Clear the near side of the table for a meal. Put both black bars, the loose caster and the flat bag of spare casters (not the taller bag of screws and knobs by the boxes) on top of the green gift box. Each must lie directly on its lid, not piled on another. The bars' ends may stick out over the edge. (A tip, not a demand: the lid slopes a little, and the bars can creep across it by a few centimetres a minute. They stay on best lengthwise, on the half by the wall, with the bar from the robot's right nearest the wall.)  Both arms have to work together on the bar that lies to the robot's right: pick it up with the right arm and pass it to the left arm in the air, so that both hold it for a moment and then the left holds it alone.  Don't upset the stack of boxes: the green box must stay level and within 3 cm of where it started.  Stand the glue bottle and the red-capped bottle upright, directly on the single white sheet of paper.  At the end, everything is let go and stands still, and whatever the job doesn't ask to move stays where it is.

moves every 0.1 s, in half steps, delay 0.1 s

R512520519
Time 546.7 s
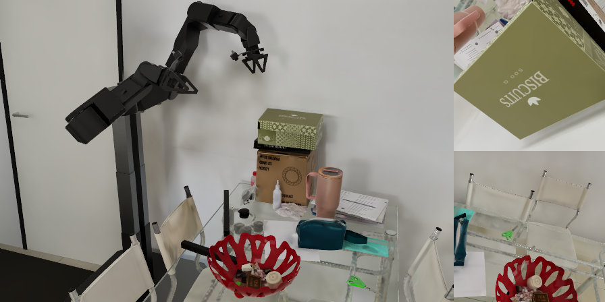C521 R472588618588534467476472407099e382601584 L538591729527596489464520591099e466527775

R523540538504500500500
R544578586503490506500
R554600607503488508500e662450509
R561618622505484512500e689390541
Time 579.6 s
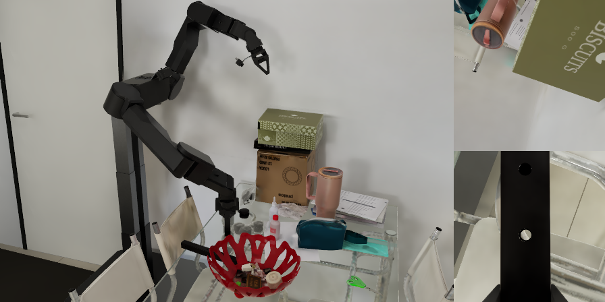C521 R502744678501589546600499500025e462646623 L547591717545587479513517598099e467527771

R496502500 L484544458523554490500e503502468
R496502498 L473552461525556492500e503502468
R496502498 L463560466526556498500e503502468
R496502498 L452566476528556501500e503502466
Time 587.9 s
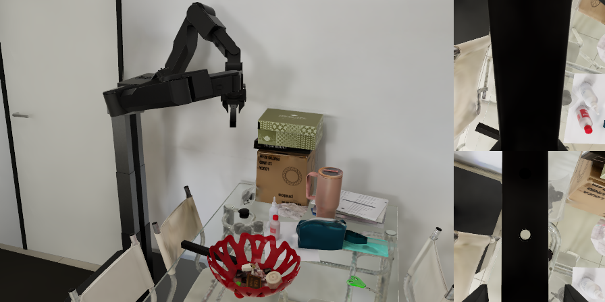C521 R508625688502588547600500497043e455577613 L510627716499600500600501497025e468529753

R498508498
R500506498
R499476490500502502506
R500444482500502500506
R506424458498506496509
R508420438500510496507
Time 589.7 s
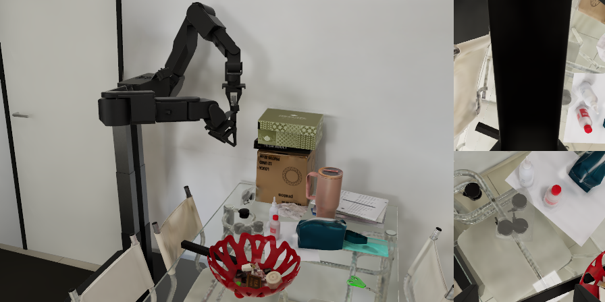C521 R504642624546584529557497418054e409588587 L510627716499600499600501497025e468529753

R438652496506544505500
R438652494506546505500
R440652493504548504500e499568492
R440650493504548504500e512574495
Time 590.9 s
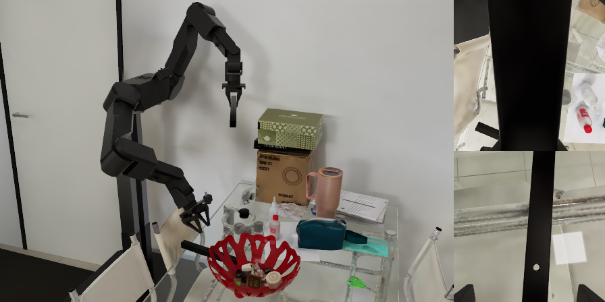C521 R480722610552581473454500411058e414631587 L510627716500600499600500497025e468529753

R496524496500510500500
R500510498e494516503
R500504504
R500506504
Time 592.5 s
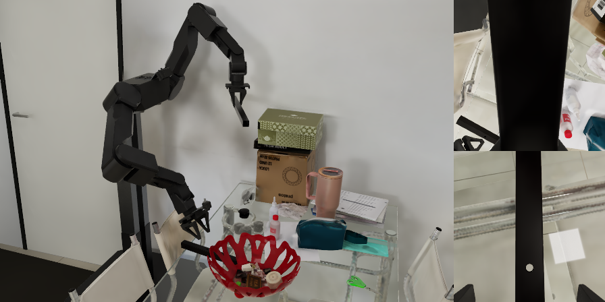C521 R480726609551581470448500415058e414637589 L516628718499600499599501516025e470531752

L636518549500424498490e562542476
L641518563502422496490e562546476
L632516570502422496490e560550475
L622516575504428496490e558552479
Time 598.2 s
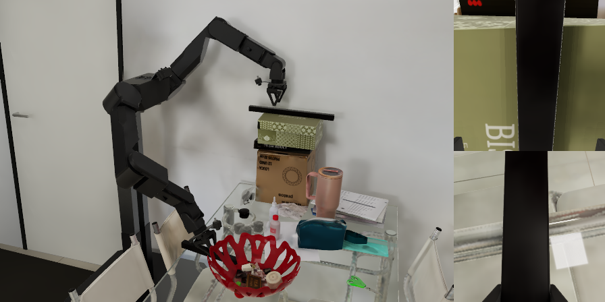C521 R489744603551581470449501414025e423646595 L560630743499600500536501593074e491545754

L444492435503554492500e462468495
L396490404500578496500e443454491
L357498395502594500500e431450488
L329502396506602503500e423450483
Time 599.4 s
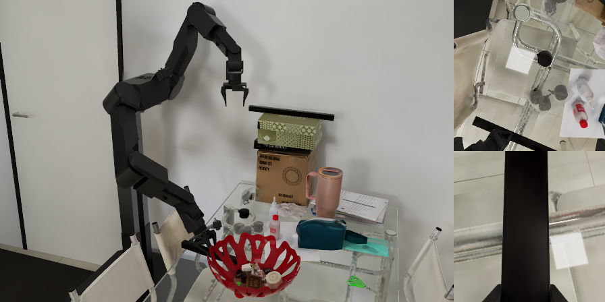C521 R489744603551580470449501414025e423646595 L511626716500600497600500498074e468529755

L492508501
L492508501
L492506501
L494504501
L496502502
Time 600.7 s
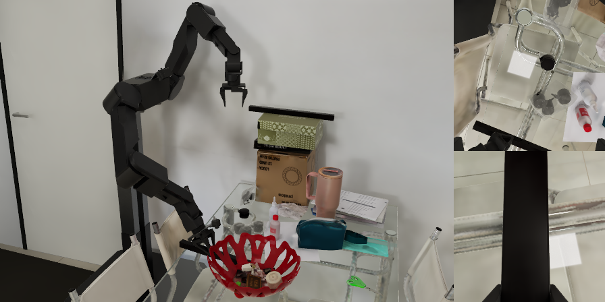C521 R487743606550581469453496412025e424645595 L510627716500600499600500497074e468529753

R521372618509464495490
R524344589507468491490
R525338555503460490490
R516354550503446492490
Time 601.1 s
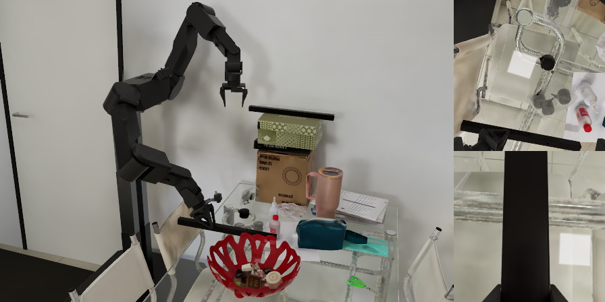C521 R489723627554583485476499403025e426636592 L510627716500600499600500497074e468529753

R512382545503440494490e472404473
R510400539502440496490e464422479
R510418523500446496490
R519418516499446492490
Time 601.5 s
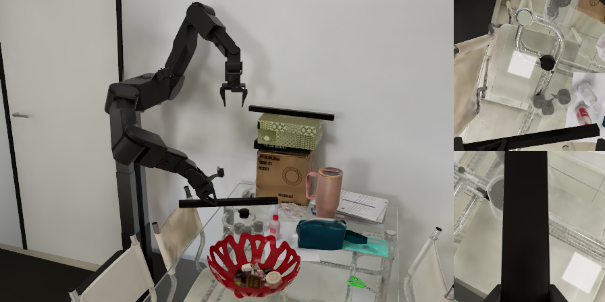C521 R490704638554583513521501402025e424618588 L510627716500600499600500497074e468529753

R523422512499446492490
R528428503499448492490
R534428501497450492490e490466499
R536426505497450494490e504472502
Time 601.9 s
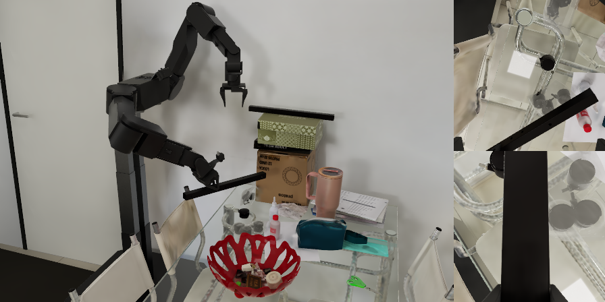C521 R491692645542583537562503422025e423608587 L510627716500600499600500497074e468529753

R544414528501448492490
R553404541499444488490
R560390566501442486490
R557386578501446490490
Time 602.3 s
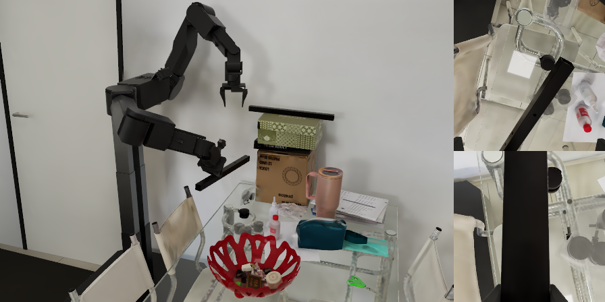C521 R493680652523583552589504454025e429601590 L510627716500600499600500497074e468529753

R560382594501458490490
R561382604501466490490
R550386609503470492490
R548388611503474492490
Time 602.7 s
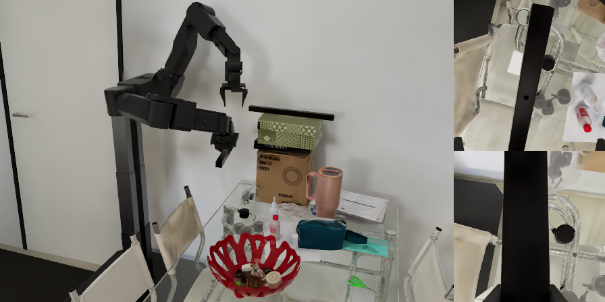C521 R502661671507582557598504483025e445591601 L510627716500600499600500497074e467529753

R540382588503482492490
R536376568503486490490e526442549
R525378532503494490490e500446526
R521386514505500492490
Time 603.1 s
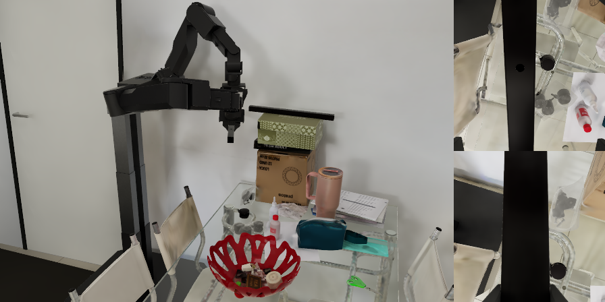C521 R507642687499582557600503497025e455580612 L510627716500600499600500497074e467529753

R512410505501500492490
R510432505501500492490
R503464506
R504480504
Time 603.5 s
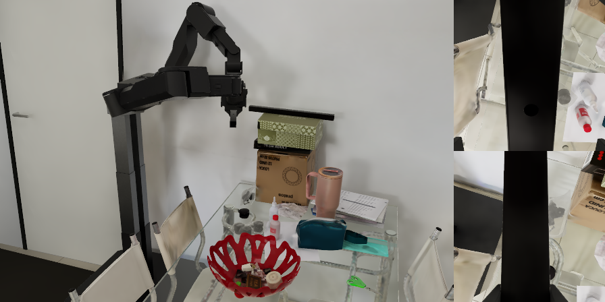C521 R508628687501582557600501497025e453572615 L510627716500600499600500497074e467529753

R502484504
R502484504
R502482504
R502484504
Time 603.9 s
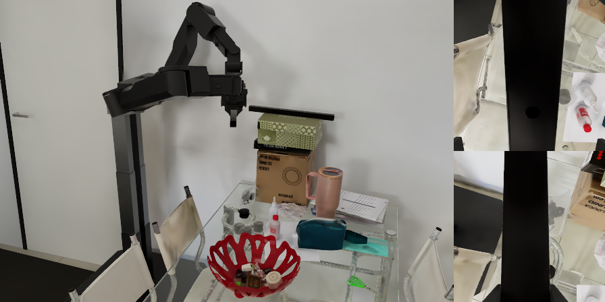C521 R509628687501582557600501497025e453572615 L510627716500600499600500497074e467529753

R502486504
R500492502
R500496502
hold
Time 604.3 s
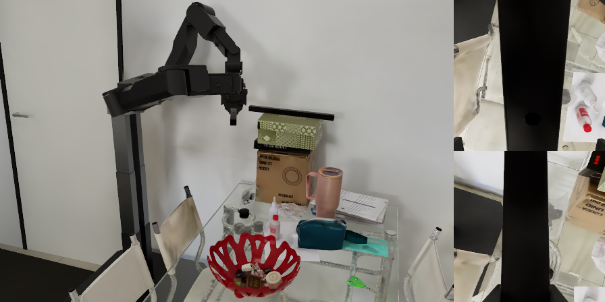C521 R509626688502582557600500497025e452571615 L510627716500600499600500497074e467529753

hold
hold
L500500500500500500460
L500500500500500500460
L500502500500500500460
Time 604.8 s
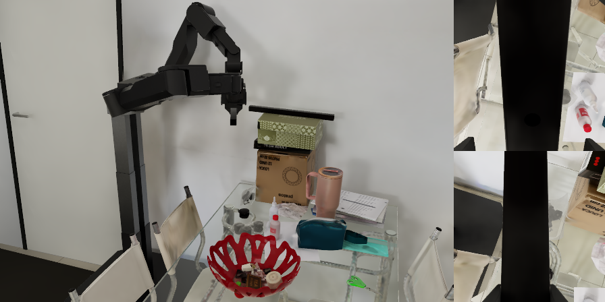C521 R509626688502582558600500497025e452571615 L510627716500600499600500497050e467529753

L500500500500500500460
L500500500500500500475
L500500500500500500476
L500500500500500500476
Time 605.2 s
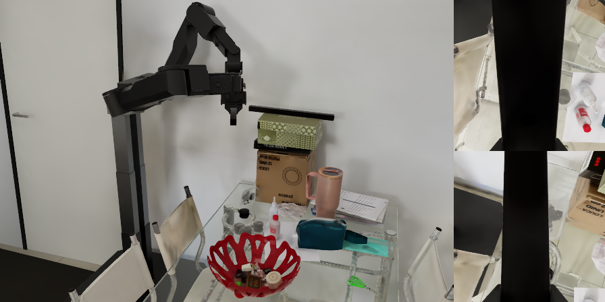C521 R509626688502582558600500497025e452571615 L510627716500600499600500498025e467529753

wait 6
R500500500500500500520
R500500500500500500520
R500500500500500500518
R498508496 L504498498
R498510496 L504498496
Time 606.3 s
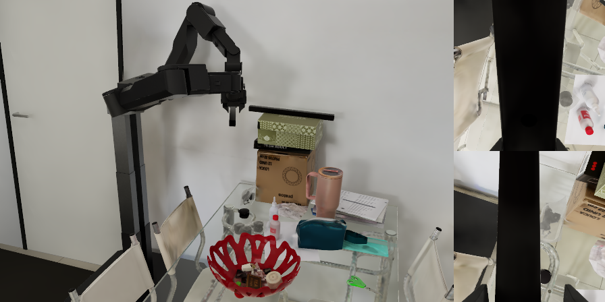C521 R509625688503581558600499497043e452570615 L509627716499600500600501497025e467529753

R498510496
R500508498
R499476488500500502506
R500446476500500502506
R503428450498506496509
R498422434501508494507
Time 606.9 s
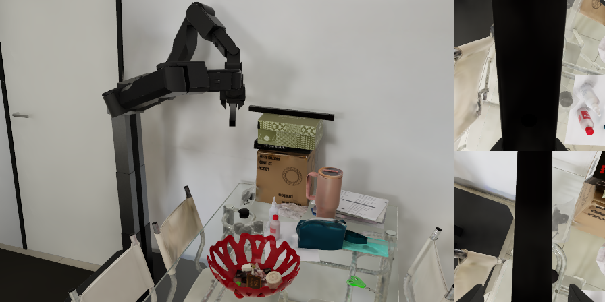C521 R507619687499581559600502499049e450568614 L509627716499600500600501497025e467529753

R471458399502512498500
R455492375500516498500
R434508363502516500500
R423512373502510502500
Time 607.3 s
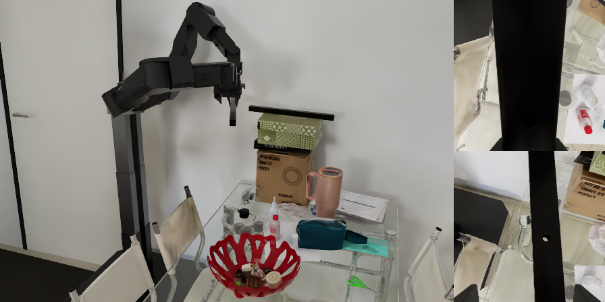C521 R501611667505580560600499492054e436566606 L509627716500600500600500497025e467529753

R427520379502512500500
R433532379504516500500e397554438
R446570391502520500506e413578440
R466598411508524501506
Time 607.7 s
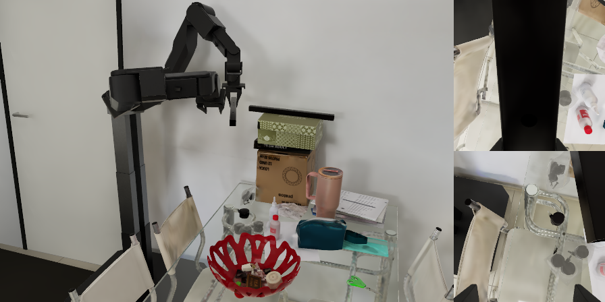C521 R488616642512580558598498482055e416574594 L509627716500600500600500497025e467529753

R488630455510520505510
R510638481508520501507
R521636508508518501510
R524636518508518501507
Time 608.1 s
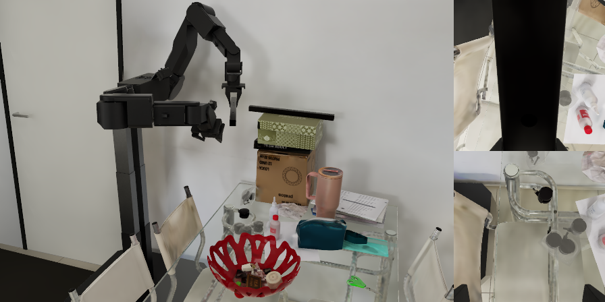C521 R489641631523578559594498465066e409591586 L509627716500600500600500497025e467529753

R526634518506516501510
R526636518506516503507
R532638523506516501510e540580504
R536640525506516501507e545584508
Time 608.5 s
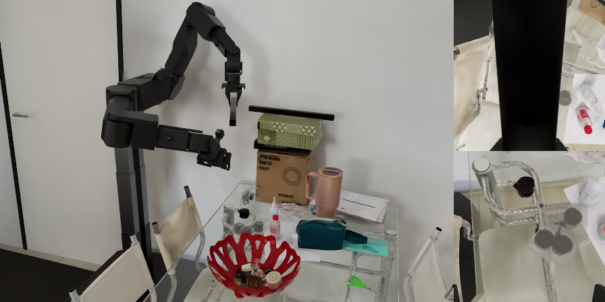C521 R496668633533575557588498452078e414605585 L509627716500600500600500497025e467529753

R536642519506518501510
R539642512504520500507
R539640512504520500509
R537644511504520502506
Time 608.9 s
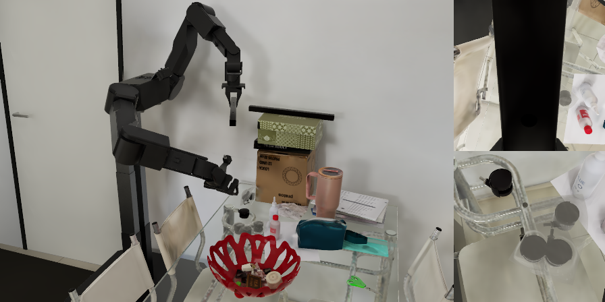C521 R504695637542572555580499440089e423620588 L509627716500600500600500497025e467529753

R531628509504518502508
R528614505500514502505
R518580498500512502505
R512558497500508502500
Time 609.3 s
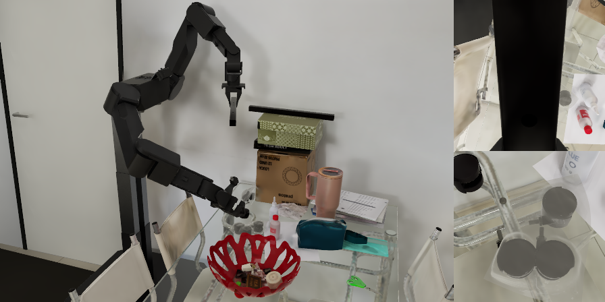C521 R511717639549570552573500432098e432634594 L509627716500600500600500497025e467529753

R504532496
R502518498
R498508502
R498508504
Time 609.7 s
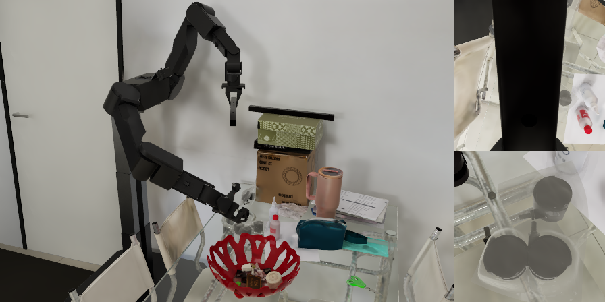C521 R512722638550570551571500430099e434637596 L509627716500600500600500497025e467529753

R498508504
R498508504
R498508504
R498508504
R496506500
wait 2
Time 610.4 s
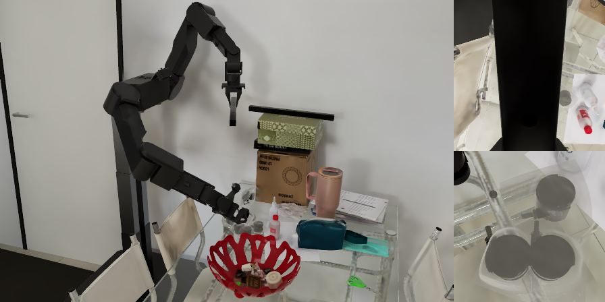C521 R512723639550570551571500430099e434638596 L509627716500600500600500497025e468529753

hold
L506500503500496500490e502502500
L527502509500484500490e511506495
L554504519500468500490e523512490
L587506534502454500490e535520485
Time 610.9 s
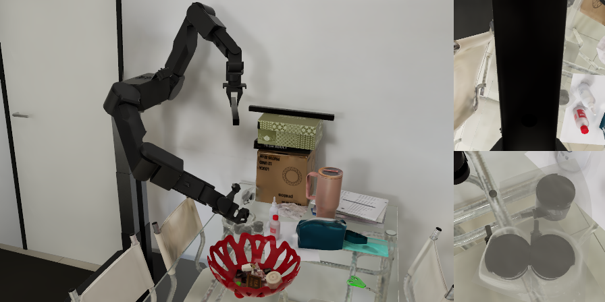C521 R512723639550570551571500430099e434638596 L512627717498600499600502505025e469530753

L604506546502444500490e544526484
L621504559504436498490e548532482
L626500574504432498490e550536480
L629496584504432496490e552540483
